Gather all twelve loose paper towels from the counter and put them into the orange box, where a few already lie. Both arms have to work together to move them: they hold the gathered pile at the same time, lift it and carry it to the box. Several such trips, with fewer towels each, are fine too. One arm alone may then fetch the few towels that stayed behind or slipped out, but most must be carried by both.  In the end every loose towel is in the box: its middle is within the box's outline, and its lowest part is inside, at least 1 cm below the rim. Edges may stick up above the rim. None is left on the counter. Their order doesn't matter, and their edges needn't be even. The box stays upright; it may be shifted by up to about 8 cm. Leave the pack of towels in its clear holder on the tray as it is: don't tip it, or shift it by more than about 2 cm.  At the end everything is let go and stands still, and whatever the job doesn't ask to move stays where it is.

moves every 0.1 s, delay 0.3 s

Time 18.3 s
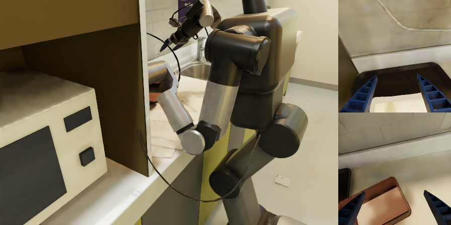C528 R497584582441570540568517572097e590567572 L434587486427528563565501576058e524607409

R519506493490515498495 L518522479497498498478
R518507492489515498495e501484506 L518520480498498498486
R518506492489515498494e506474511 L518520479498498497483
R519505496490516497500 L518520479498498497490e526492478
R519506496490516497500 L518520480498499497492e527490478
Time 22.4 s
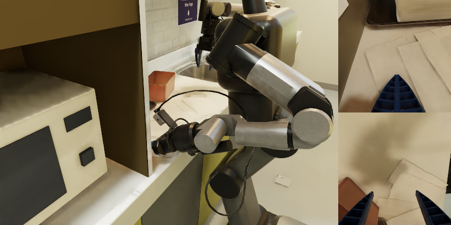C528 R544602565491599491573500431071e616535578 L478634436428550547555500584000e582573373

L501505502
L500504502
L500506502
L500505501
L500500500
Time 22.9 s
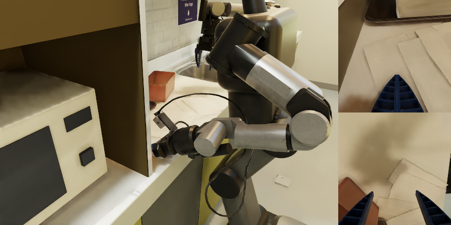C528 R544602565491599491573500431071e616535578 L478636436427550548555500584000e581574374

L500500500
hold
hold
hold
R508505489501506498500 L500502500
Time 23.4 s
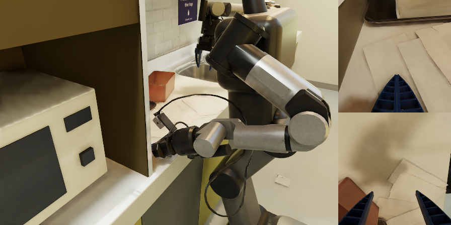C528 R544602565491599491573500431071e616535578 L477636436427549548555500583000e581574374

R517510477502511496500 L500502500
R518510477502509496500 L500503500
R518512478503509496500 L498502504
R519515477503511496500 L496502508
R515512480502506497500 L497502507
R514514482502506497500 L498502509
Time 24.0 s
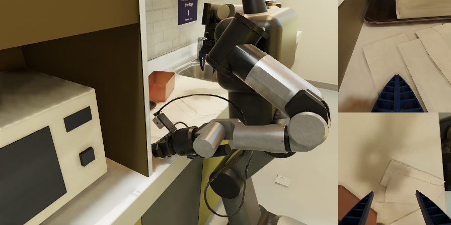C528 R549605556495600496559500419071e617535578 L476636437427549548555500584000e581575374

R516519479502510496500 L498502511500502499500
R513513483500505497500 L499502509
R510514486500503498500 L501502509
R511521486502507498500 L502502511500501499500
R513527483501506497500 L504503514500503499500
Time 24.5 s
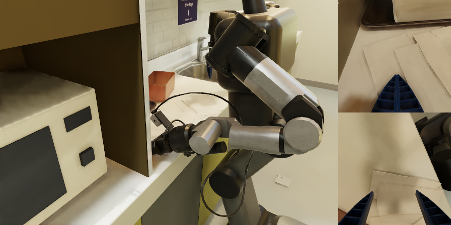C528 R557613546500600499547499412071e616539578 L474636440428549549556500583000e580579376

R511527485500504497500 L505503514500503499500
R508526490500503498500 L505503514500503500500
R506524493 L506502513500503499500
R505518496 L506503510500503499500
R503515497 L505502508
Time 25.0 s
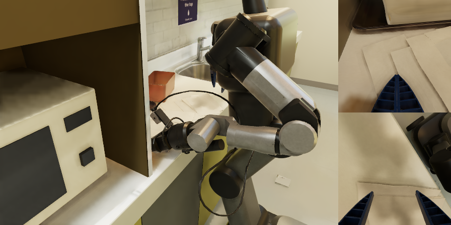C528 R560624541502600502537501407071e614547578 L475636446429549551559500581000e579581378

R501513499 L505502507500502499500
R501512499 L505502506
R501510499 L504503505500502499500
R501508499 L504502505
R501508499e498501500 L504502505
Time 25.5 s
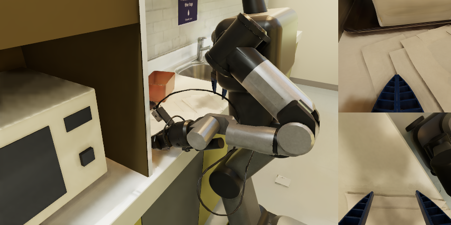C528 R561632541502600502537501407071e614552577 L476636449431549553561500579000e578582378

R501508500 L504503505500502500500
R501507501 L504502504
R500504502 L504503503
R501502500 L503502502
L503502502
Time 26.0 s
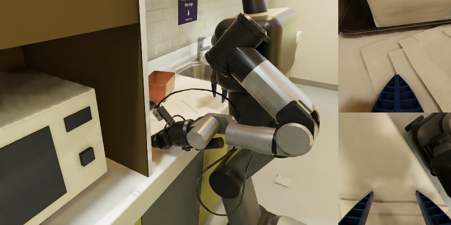C528 R561635540502600502537501407071e614554576 L477636450432549555563501578000e578582378

L502502501
L502502501
L502502501
L502502501
L501502500
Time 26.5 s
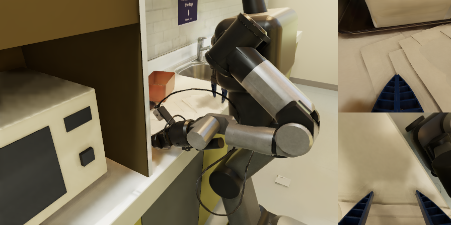C528 R562636540503600502537500407071e614554576 L477636451432549555563500578000e577582377

L501502500
hold
R500501500
R500502500
R500502500
R500502500
R500502500
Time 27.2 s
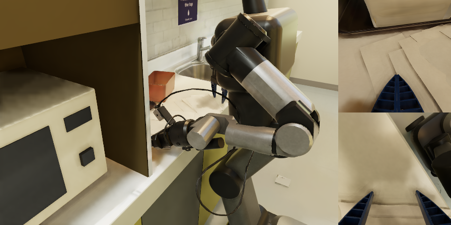C528 R562636540503600502537500407071e614554576 L477636451432549555563500578000e577582377

R500502500
R500502500
R500502500
R500500500
hold
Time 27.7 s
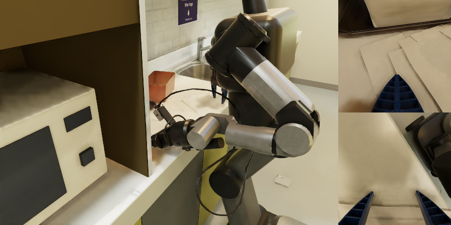C528 R562637540503600502538500407071e614554576 L477636451432549555563500578000e577582377

R500499500
R500498500
R500498501
R500498501
R500498501
hold
R500499502
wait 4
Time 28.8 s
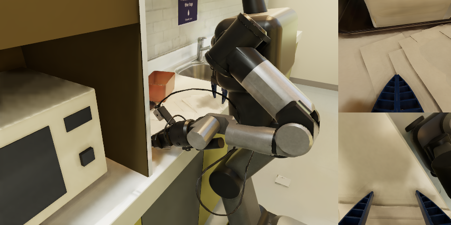C528 R562637540503600501538500407071e614555576 L477636451432549555563500578000e578582378

R495500497 L498496498500498499500
R490500493 L495490497500496499500
R487500491 L484491488500495500500
R487501491 L473494481500494502500
R487501491 L469497478499494502500
R487501491 L470497479500494501500
R486500492 L480500488500497502500
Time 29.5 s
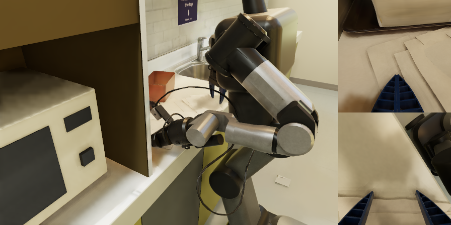C528 R557636538503600502537500407071e609558576 L473635447430551551558499581000e578584379

R487500492e482501500 L491505496
R488501492e483498501 L505503513501505501500
R489501493 L515501526500511500500
R491501493 L517501528500511499500
R492500494 L518502528500511499500
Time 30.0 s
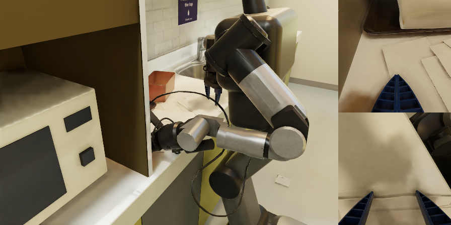C528 R551636534503600502537501407071e601562575 L466636443428549549556501583000e572586378

R491500494e487497500 L520502531500513499500
R492501494e488494501 L518501527501512499500
R492501495500499501500 L518502527500512499500
R491501494 L520502530500512500500
R492501494 L518502527500511499500
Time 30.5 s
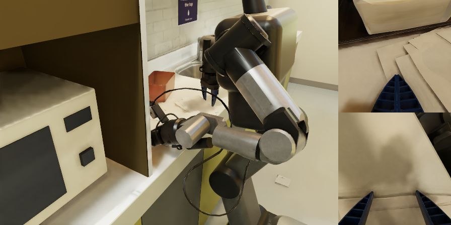C528 R547636531503600502537501407071e594562575 L475636457440549563572500569000e566586373

R493500495 L518502526500510499500
R493501495e489494500 L519502529499511499500
R494501496e489492501 L518502527499510499500
R494500497 L518502527498510499500
R495500496 L518502526498509499500
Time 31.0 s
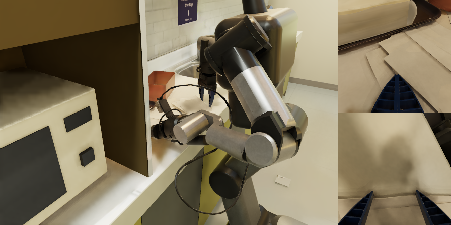C528 R543636528502600501537500407071e589562574 L483636472453549573584500554000e559588372

R495501496 L516502523498508499500
R497501497 L513502518498506499500
R497501498e494494501 L511502515498505499500
R498501498e494492501 L510502513499504498500
R498500500 L508502510499503499500
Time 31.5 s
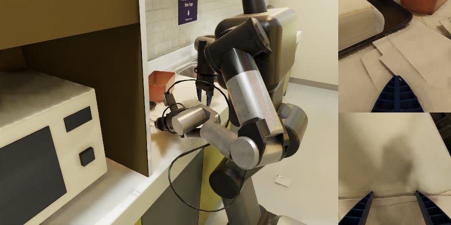C528 R540636527501600501538501407071e585561574 L490636483463552577591501542000e553592375

R499501500 L506502507
R498501499 L506502506499502499500
R498501499 L506502506499503499500
R498500498 L506502506499503499500
R499501498 L506502506
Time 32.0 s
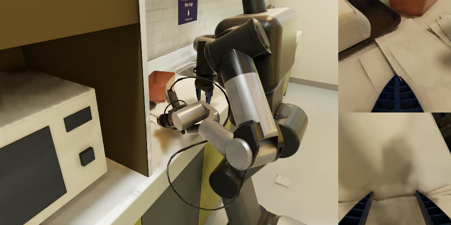C528 R539636526502600502538501407071e583559574 L493636488467553578592501538000e551595377

R499501498e497494501 L504502505
Re498494501 L503502502
L502502500
L502502500
L502502500
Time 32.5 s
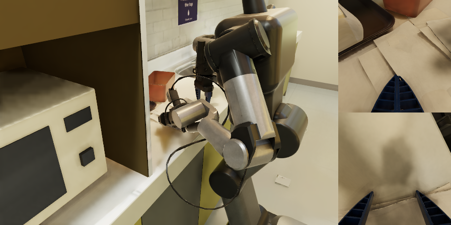C528 R539636525502600501538501408071e582559574 L495636490469553579593501536000e550596379

L501502500
L501502500
L501501500
L501501500
L501502500
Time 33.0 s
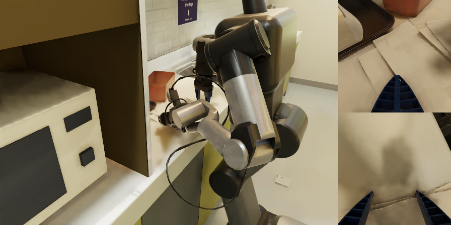C528 R539636526502600501538501407071e582558574 L495636490469553579593501536000e550596379

R501499504500493500500 L500496498
R501499507500485500500 L498491497
R498499510500487500500 L492493487500498500500
R496500508500493500500 L486495482501495501500
R495500508501496500500 L487498481501494501500
R496500506500496500500 L489496485502495501500
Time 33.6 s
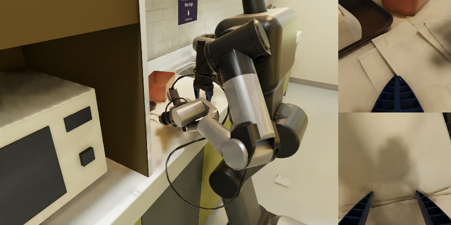C528 R538636527502600501552500414071e583557575 L495635488470555578593500536000e550595377

R497500505500497500500 L491497488502496501500
R498500504500498500500 L492497491501496501500
R498499503500498500500 L493497492501497501500
R498499503501498500500 L493496493501497502500
R496499502 L494499496
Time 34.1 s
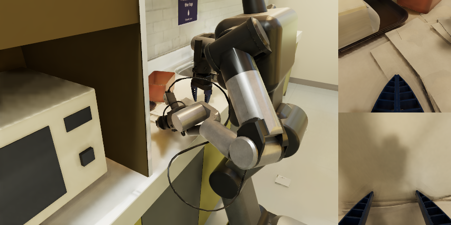C528 R537636530501600501557500418071e583555575 L491636481464554576590499543000e553592374

R494500502500498500500 L496502499
R494501502 L496504500
R497500501 L497502500
L498502500
hold
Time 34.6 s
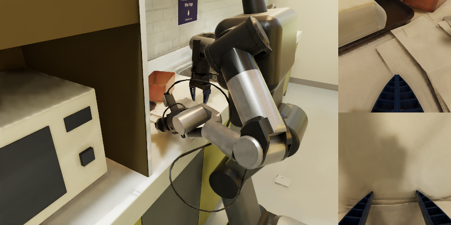C528 R534636531501600502559501419071e583555575 L489636479461552576589500545000e555591373

hold
hold
hold
hold
hold
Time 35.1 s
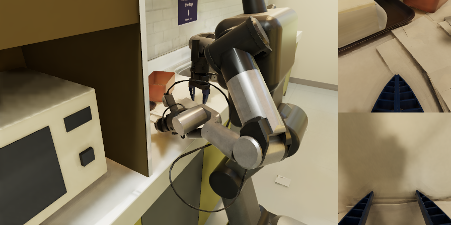C528 R534636531501600501559500419071e582555575 L489636480461552576589500545000e555591373

R499500499 L500497500
L500493500
L498492498
L494491495
R500501500 L490495488501498501500
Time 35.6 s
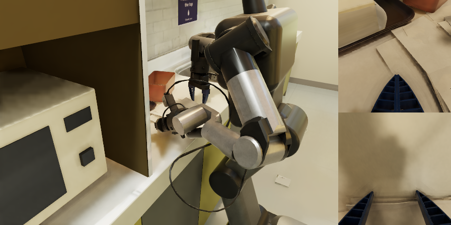C528 R534636531501600501559500420071e582555575 L490636480462553576589500545000e555591373

L488499483501496501500
R499501500 L492504488500497500500
L496506496
L501503507501501501500
R499501499 L506501514500504501500
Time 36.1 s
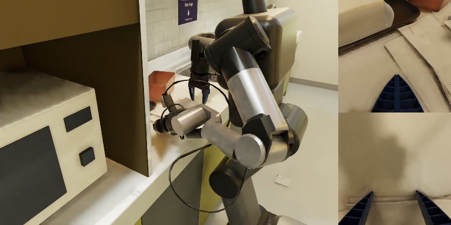C528 R534636531501600501559500420071e582555575 L487636474460554574588500548000e554589371

L509501517500504500500
L509500515500504500500
L508500513500503500500
L504501508
L503501507500501500500
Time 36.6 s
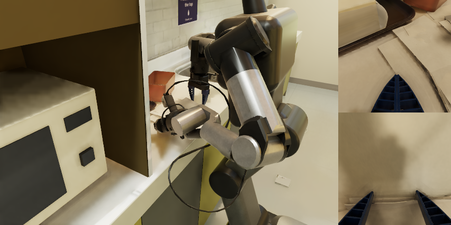C528 R534637530501600501559500420071e582555575 L490636480463552577590500543000e553591373

L503501506500502500500
L504501506
L504501506499502500500
L504501507
L504501507
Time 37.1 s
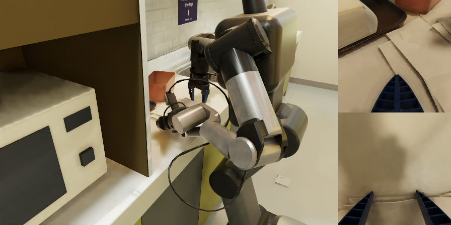C528 R534637530501600501559500420071e582555574 L492636484465552578591500541000e553593375

L503501504500501500500
L502501501
L500501500
hold
hold
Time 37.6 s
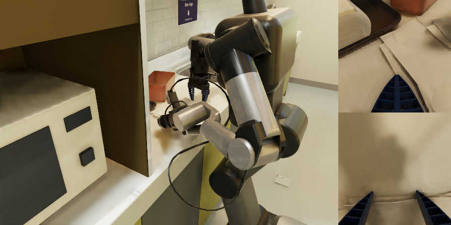C528 R533637530501600501559500420071e581555574 L493636486466552578592500539000e553594377

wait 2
R499500499 L502501502
L503501505500502500500
R499500498 L504501507
L504501506499502500500
R499500498 L504501506
L504500506499502500500
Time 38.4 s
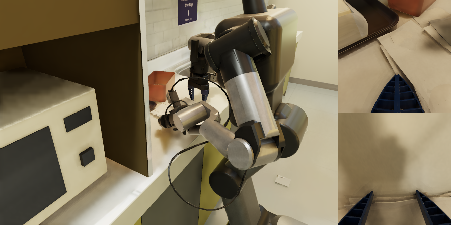C528 R533637530501600501559500420071e581556574 L494636488468552579593500538000e552595377

R499500498 L504501506
R499500498 L504500507500502500500
R498500497500501500500 L505500507
R497500497 L505501505
R496499496 L506501506500502499500
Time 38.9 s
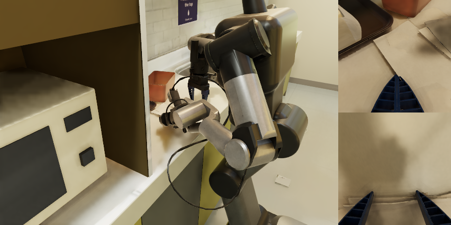C528 R534637530502600502559500420071e580556574 L496636491469553579593501535000e551597379

R496499495 L507501508
R496500494 L509501509500503498500e503505508
R495500493 L510501510500503498500
R500500500500500500500 L500500500500500500500
L500500500
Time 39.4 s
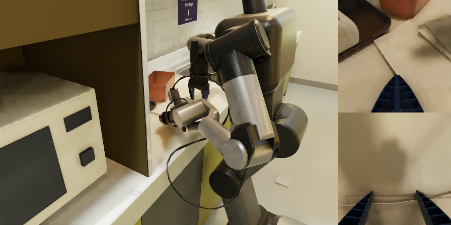C528 R534637531503600504558501419071e580556574 L496636493470553579594503533000e551598381

hold
hold
hold
hold
hold
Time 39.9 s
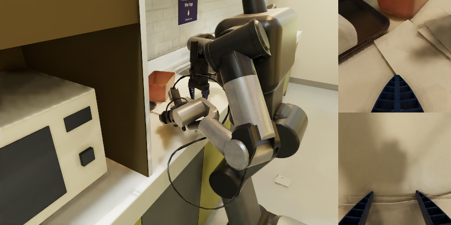C528 R534637531504600504558501419071e580556574 L496636493470553579594503534000e552598382

hold
hold
hold
hold
hold
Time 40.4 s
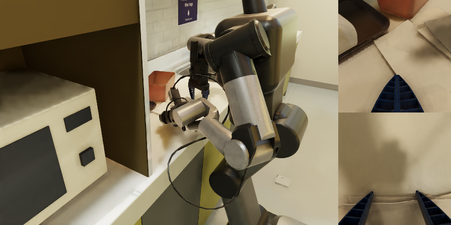C528 R534637531504600504558501419071e580556574 L496636493470553579594503534000e552598382

hold
hold
hold
hold
hold
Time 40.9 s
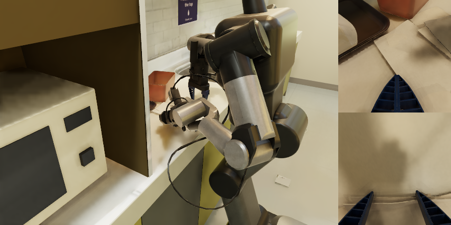C528 R534637531504600504558501419071e580556574 L496636493470553579594503534000e552598382

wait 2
L502500501
L502500501
L502500501
L502500501
L507500500
L509500498
L509501498
L509501497
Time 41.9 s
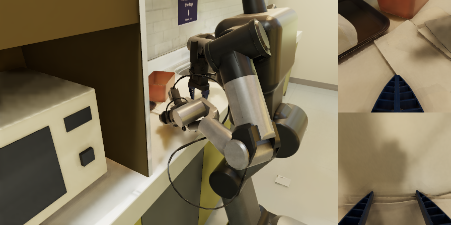C528 R534637531504600504558501419071e580556574 L496636493470553579594504534000e553598382

L509501496
L509501497
L506500501
R499500498 L503500504
R499500498 L503500504
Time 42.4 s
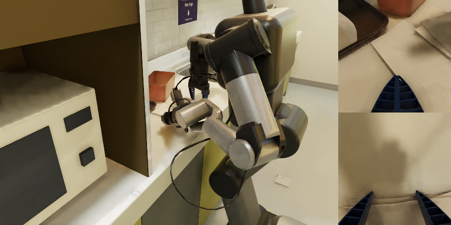C528 R534637531504600504558501419071e580556574 L498636491469553579594504534000e555597381

R499500498 L504500503e504502505
R498500498 L504500503e504502504
R498500498 L503500502
R498500497 L500500500500500500500
R498500497
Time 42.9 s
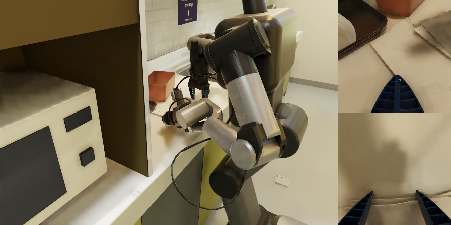C528 R534637531504600504558501419071e580556574 L498636491469553579594504534000e555597381

R498500497 L500499500
R498500497 L500499499
R498500497 L499498499
R498500497 L499498499
R498500497
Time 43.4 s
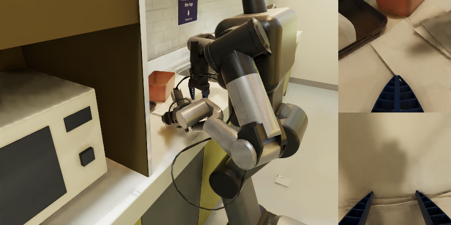C528 R534637531504600504558501419071e580556574 L498636491469553579594504534000e556597381

R498500497
R498500497
R498500497
R498500497
R498500497
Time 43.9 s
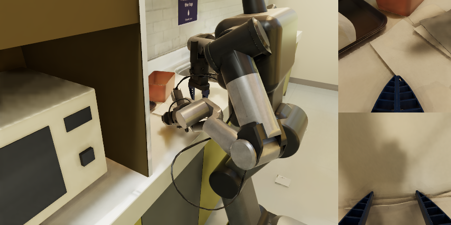C528 R534637531504600504558501419071e580556574 L498636491470554579594504533000e556597381

R498500497
R498500497
R498500497
R498500497
R498500497
R498500497
R498500497
R498500497
R498500497
R498500497 L499501500
R498500497 L499502500
R498500497 L501502503500501500500
R498500498 L503501506500502499500
R499500498 L505501508500503498500
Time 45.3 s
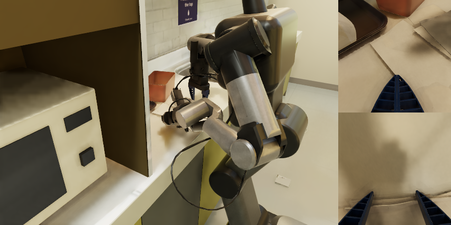C528 R534637531504600504558501419071e580556574 L498636491470554579594504534000e555597381

R499500498 L507502509500503498500
R498500498 L509502509500503497500
R498500498 L511502509500503497500
R498500497 L512503508500503497500
R498500497 L514504509500503496500
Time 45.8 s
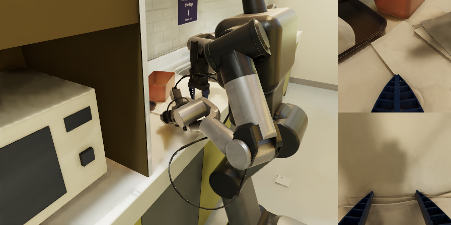C528 R534637531504600504558501419070e580556574 L497636493471553579595504531000e552598382

R498500497 L515504510500504496500
R497500497 L516505509500504496500
R497500496 L515506506500503496500
R497500496 L515506504500502496500
R497500496 L514506504499502496500
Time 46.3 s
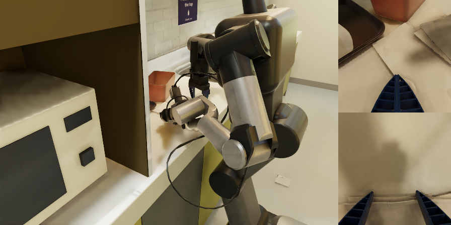C528 R535637532504600505558501419071e580556574 L497635496473553580595504529000e551599383

R497500496 L514507503499502496500
R497500496 L512507502499502497500
R497500496 L511506502499502497500
R497500496 L509506501499502497500
R497500496 L509506501
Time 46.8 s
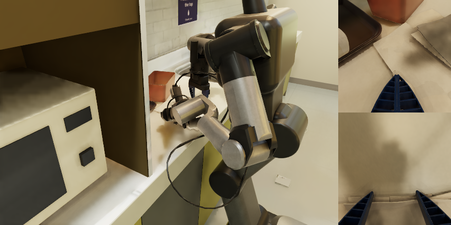C528 R535637532504600505558501419071e580556574 L499635497474553581596502529000e551600384

R497500496 L508506500
R497500496 L508506500
R497500496 L508506500
R497500496 L508506500
R497500496 L507506500
